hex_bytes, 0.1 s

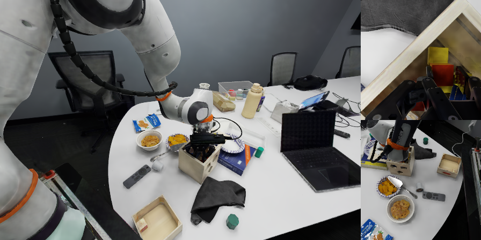R 100 573 441, 1 95 -31, -100 -2 -7, 37. Camera 644, 1 59 81, 100 -2 0

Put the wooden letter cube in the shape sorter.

7FF80173180080080093C
